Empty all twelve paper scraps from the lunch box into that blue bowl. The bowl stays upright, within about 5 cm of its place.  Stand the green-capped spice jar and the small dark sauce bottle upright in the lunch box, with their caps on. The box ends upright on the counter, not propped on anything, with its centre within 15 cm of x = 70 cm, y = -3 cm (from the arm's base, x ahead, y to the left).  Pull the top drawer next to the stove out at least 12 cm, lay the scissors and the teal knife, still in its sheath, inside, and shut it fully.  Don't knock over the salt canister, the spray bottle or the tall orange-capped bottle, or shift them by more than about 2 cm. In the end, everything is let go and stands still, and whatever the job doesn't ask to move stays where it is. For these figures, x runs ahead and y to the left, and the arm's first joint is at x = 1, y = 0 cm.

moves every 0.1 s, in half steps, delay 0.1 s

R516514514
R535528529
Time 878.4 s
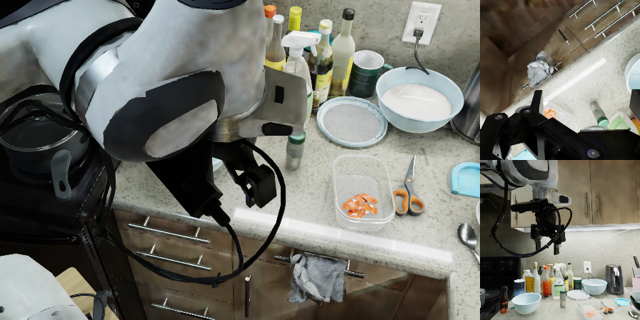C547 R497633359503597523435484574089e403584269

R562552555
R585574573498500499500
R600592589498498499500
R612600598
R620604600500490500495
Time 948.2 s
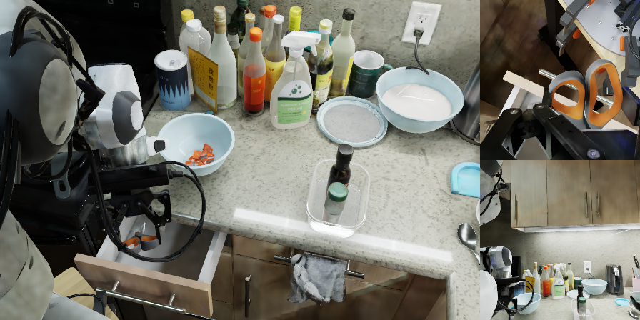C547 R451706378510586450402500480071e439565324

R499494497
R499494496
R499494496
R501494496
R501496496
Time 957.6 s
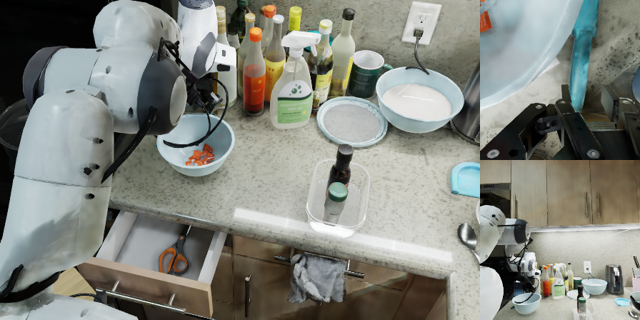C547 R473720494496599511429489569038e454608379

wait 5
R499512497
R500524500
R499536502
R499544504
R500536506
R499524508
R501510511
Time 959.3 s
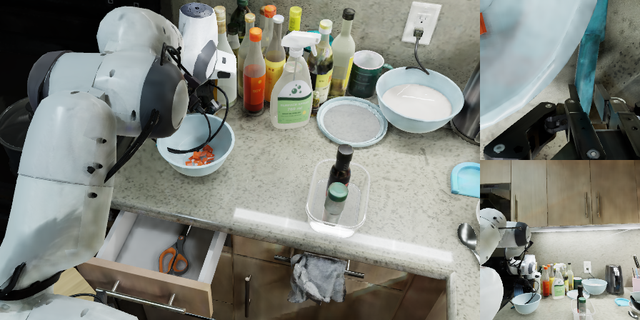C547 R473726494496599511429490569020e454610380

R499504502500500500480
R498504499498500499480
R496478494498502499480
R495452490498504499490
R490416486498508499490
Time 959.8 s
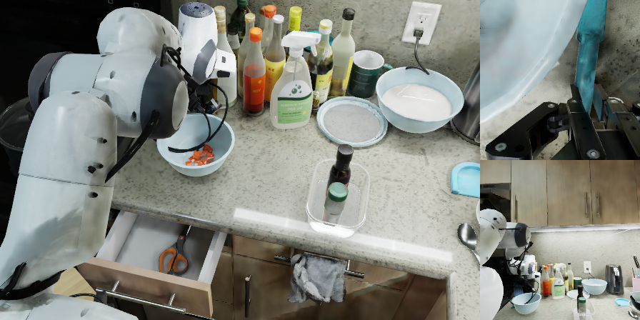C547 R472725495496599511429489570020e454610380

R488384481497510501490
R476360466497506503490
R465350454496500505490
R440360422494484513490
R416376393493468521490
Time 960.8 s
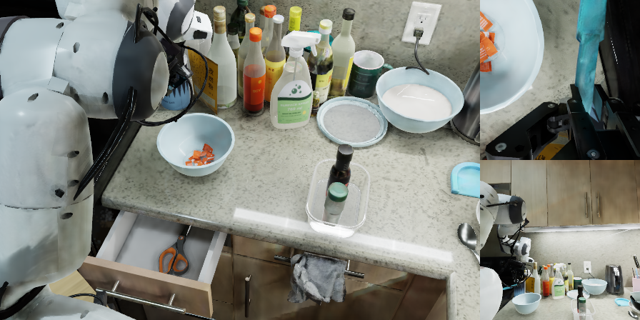C547 R449690477477597504413477543020e451586362

R426502297520414515490
R440526300526416511490
R449542305531416508490
R459546312533418507490
R465544319536418506490
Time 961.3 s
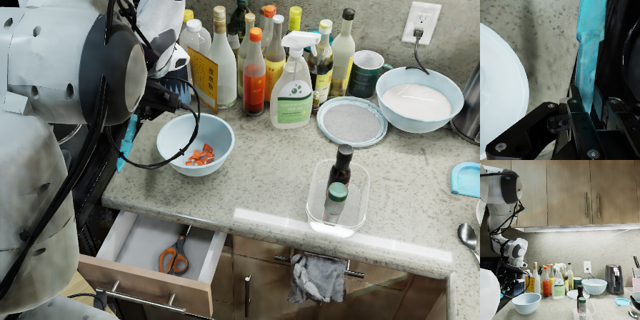C547 R436696450467594499406467495020e448574348

R472536330538418507490
R479528340538418507490
R485520353537420509490
R491514366537420509490
R497508380537420509490
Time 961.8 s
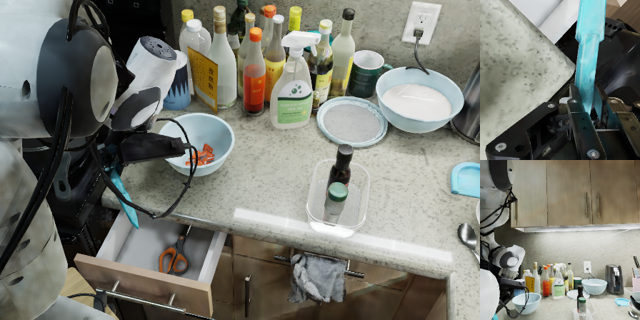C547 R428706423460592496425465443020e444569336

R501504392537420510490
R502500401536418512490
R503494406535418516490
R503492410532418517490
R505490413532418517490
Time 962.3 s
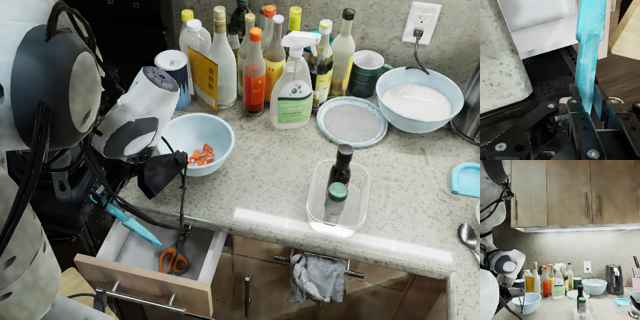C547 R427710406456589490468474409020e442567331

R505490413532418517490
R505492411532418517490
R506492413530422517490
R508492416529426514490
R508490429524440510490
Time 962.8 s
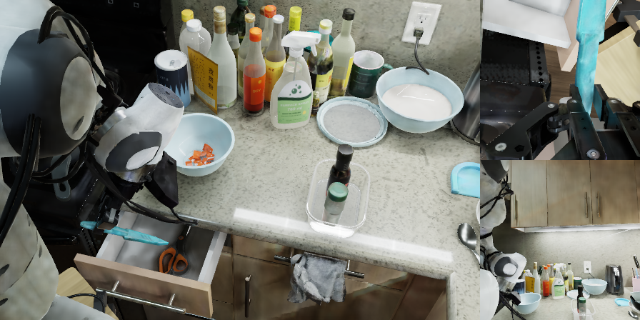C547 R426712393453586481518488402020e442566328

R506488439520450509490
R507484456515468505490
R507482468511480504490
R506482477510488501490
R506482481508492501490
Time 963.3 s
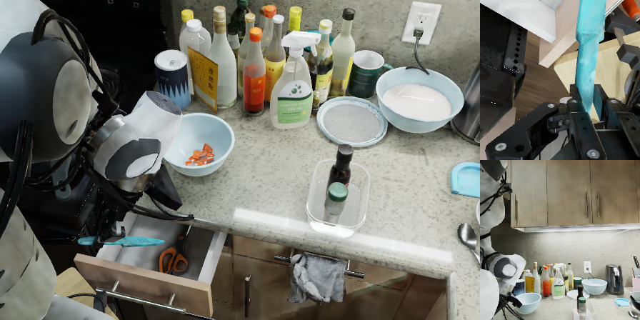C547 R426713387454586477540497409020e441566327

R506482481506494500490
R506482481506494500490
R505484485506496500490
R503486491506498500490
R501490496
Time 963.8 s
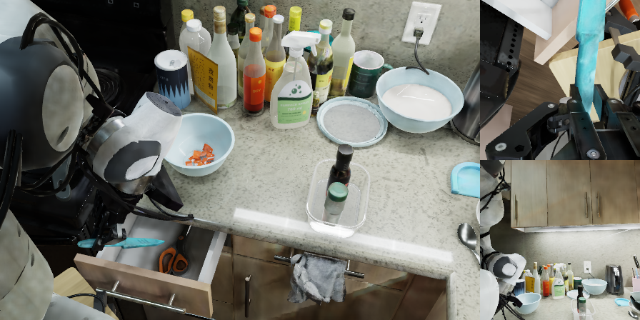C547 R427711384454586477543499410020e440565324

R499494502
R497498503
R496502505
R496504505
R496504505
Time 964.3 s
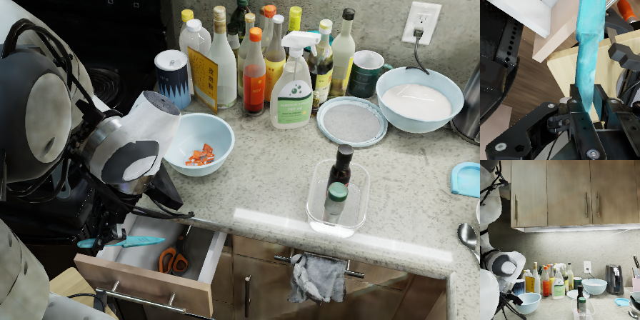C547 R427710384455587478544500410020e439565320

R496504505
R496504505
R497504503
R499504504
R499504504
R499504504
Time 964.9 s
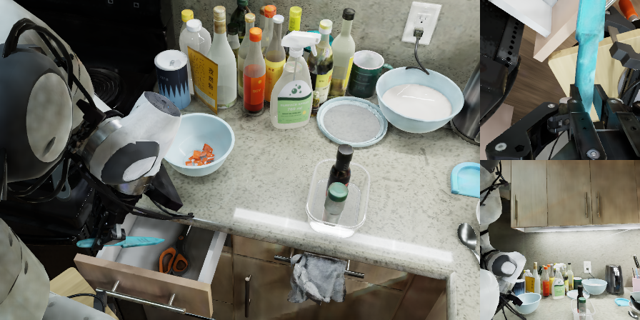C547 R427710384454586478543500410019e439565321

R501502504
R502500507
R502500507
R502500505
hold
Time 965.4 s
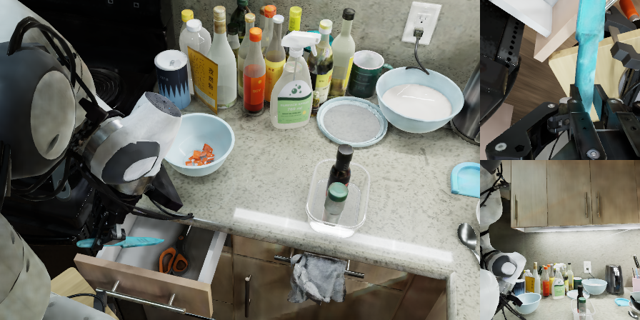C547 R427711384454586478543500410019e440565322

hold
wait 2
R496514507497492501490
R489530513496484505490
R485554525494472506490
R482574534493464508490
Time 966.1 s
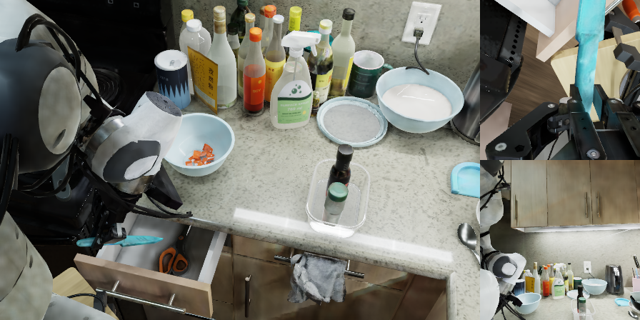C547 R425712386453585476547501412019e441566327

R496590547496460501490
R510598558500460494490
R529596563510464482490
R541588565519468475490
R552574558527470469490
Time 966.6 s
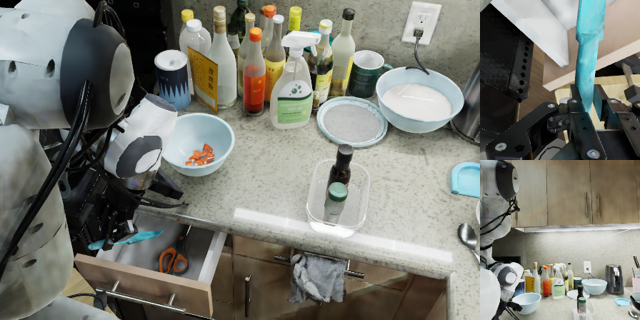C547 R428728395464588469566500424019e447573345

R557564549531474466490
R559556537533474465490e507514523
R557556526535474466490e506514521
R545558509534472467490
R537562498535470472490
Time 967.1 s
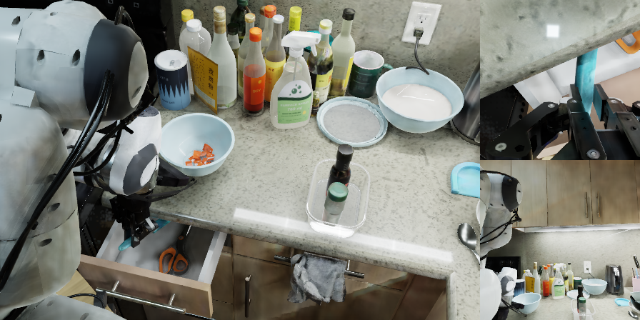C547 R439739404486598483578501437019e448578353

R519564488529468478490
R502564482524466485490
R488556481518468491490
R483550482513472494490
R482542483508478496490
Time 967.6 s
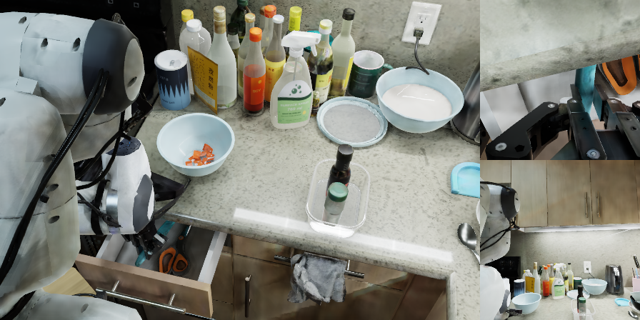C547 R444752402500600499590500457019e444584362

R482538485505480498490
R485524488504486499490
R489512494504490501490
R492502499504494501490
R493498502
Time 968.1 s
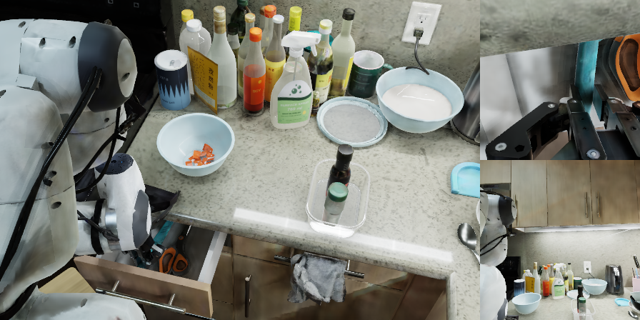C547 R442757400501600500593499463019e441589367

R493496502504496501514
R491496501502496501513
R492498499502498501513
R495498496502500501505
R495498496e507498498
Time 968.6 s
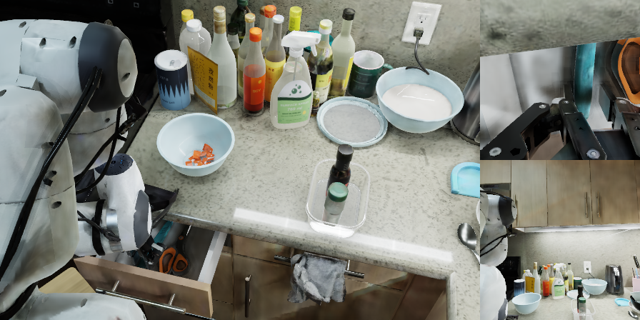C547 R442757401501600501594500465032e441589367

R498498495
R498500493
hold
hold
hold
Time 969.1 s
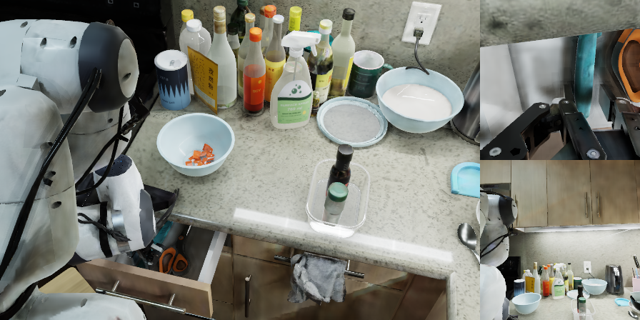C547 R442757400501600502594500465032e442589367

hold
hold
hold
hold
hold
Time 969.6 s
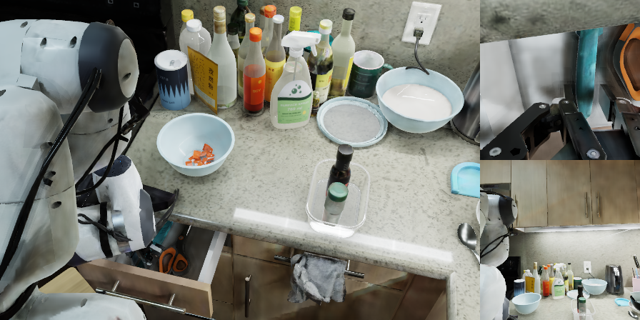C547 R441757400501600502593500464032e442588366

R514472503494510498500
R525446507491520497500
R535408508487540495494
R542376512486558497494
R532372507492572499487
R516380495497580503492
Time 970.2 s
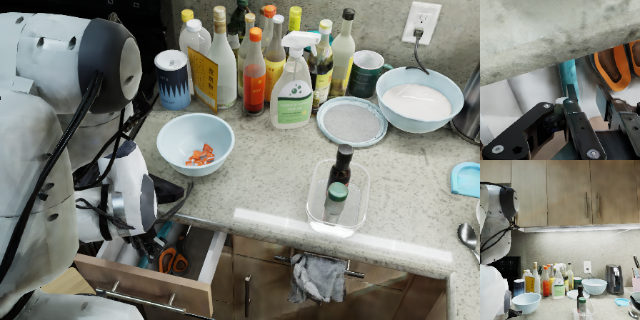C547 R447746402503600496582495442024e444581358

R499400478501586504485
R489418464502588507492
R489432458499588508487
R492438457497588509494
R497444454492588510493
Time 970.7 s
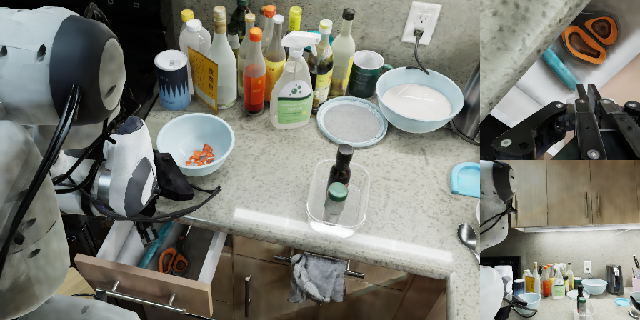C547 R447734400498600497544498410005e444572344

R500446456489588513500
R504452453484586516500
R504456451481586519500
R504462446478584522500
R503466442477584524500
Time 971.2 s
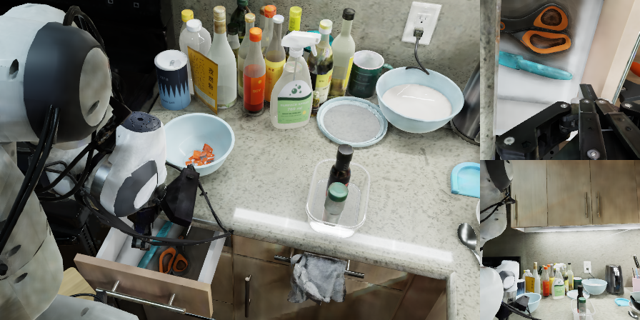C547 R449728391487599491485489402000e444568334

R502470433474582527500
R500472426473580529500
R496474418474578533500
R491476415473578535500
R491486415473580535500
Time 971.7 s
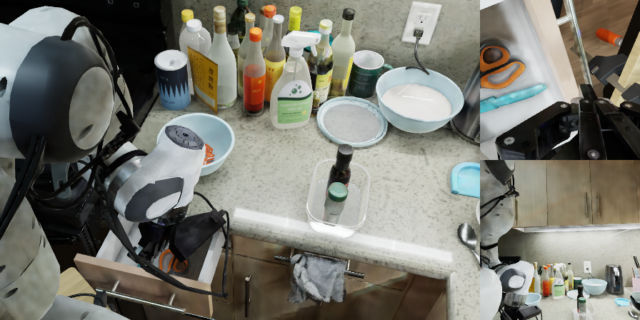C547 R451727378469594485446469422000e446567330

R490492418474580533500
R497514429474582525500
R504534440473582518500
R512564458471582505500
R522588472468580495500
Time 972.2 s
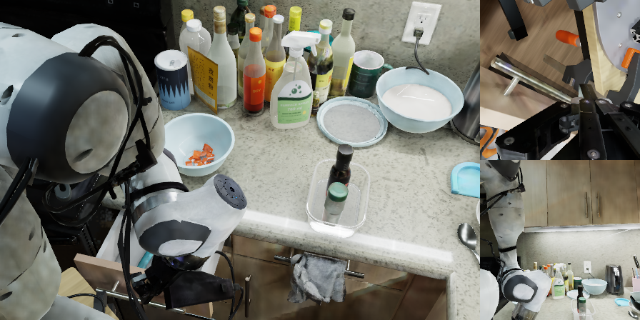C547 R452730361448585491420448470000e452569332

R532610486465574484500
R536624493463570479500
R534620505467560480500e564592634
R530616512470552481500e561596624
R513592524481540487500
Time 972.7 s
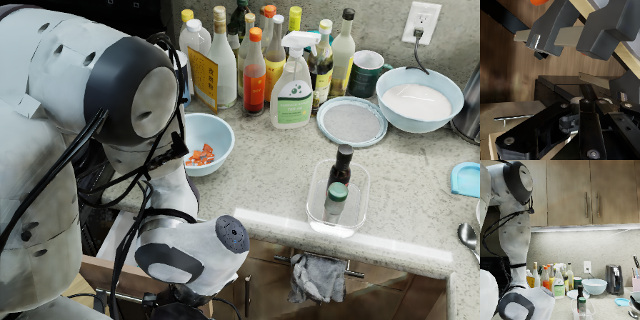C547 R459748355458590492410460517000e459578349

R504570531491532490500
R485538544504520495500
R470512555515510499500
R463496564525504502500
R467486565529500502500
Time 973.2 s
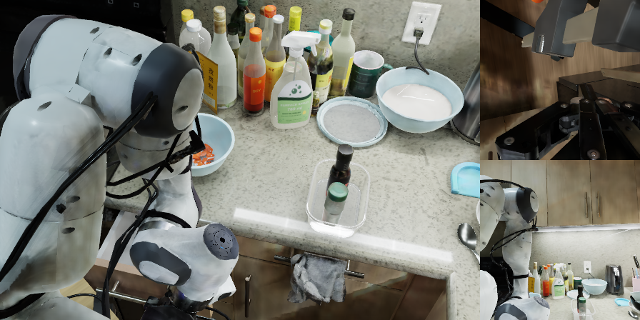C547 R457756358462592494411465530000e463586359

R485486575535498503500
R502486585540496505500
R518486614552496507500
R525484637564496511500
R533484662574496513500
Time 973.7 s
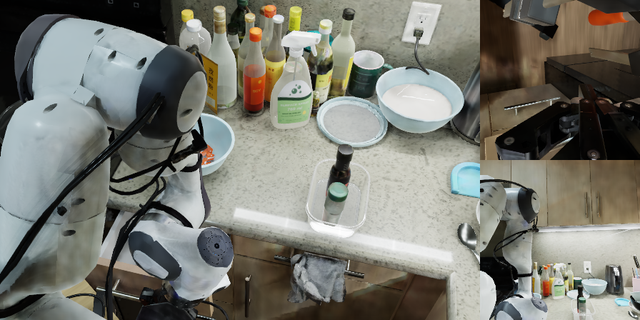C547 R455756366460591507411459521000e465586359

R542486679579498510500
R548488688580498508500
R550490686578496508500
R548492669566498506500
R544492650554500502500
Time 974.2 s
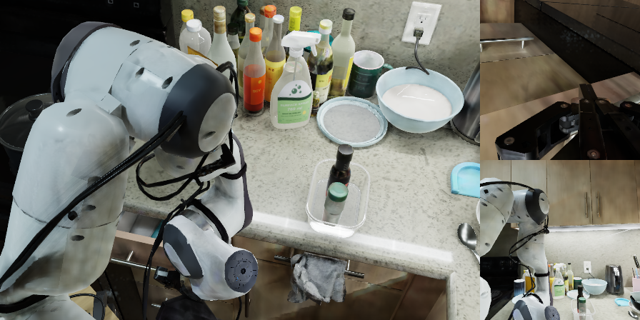C547 R459754391451577541415447499000e474589357

R538494625542502500500
R531492606532502498500
R527490594528502499500
R524488591523502500500
R522484590522502499500
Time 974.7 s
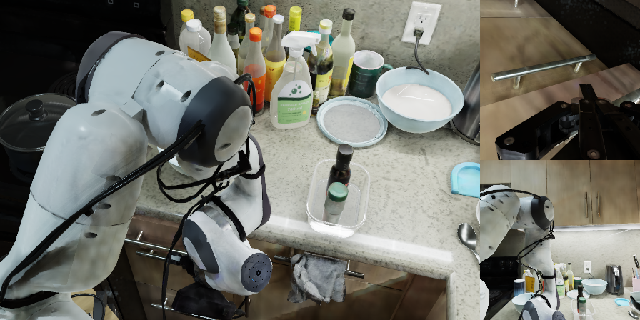C547 R463755403450571549416447492000e478594359

R522482590520502498500
R517482580519502500500
R514482570517502500500
R510482558515504501500
R507482553515504501500
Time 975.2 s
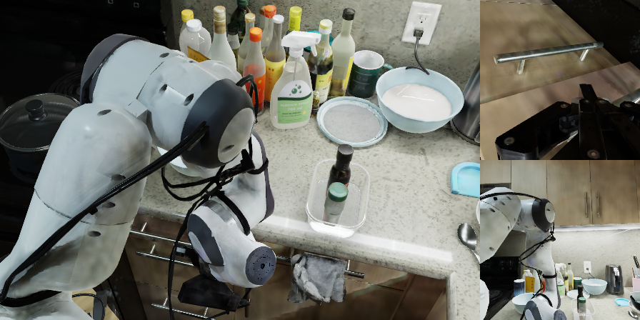C547 R465755408451571551415448490000e478595360

R505482548514504503500
R505482548514504503500
R505482546512504502500
R504484537511502499500
R502488524508502501500
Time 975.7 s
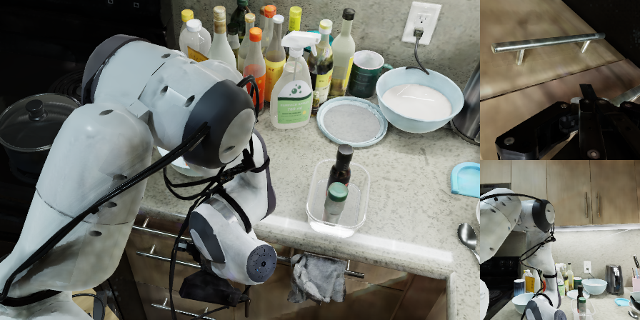C547 R466754412451569553416448489000e478596360

R500500500500500500500
hold
hold
hold
R494486479498500499514
R490472456
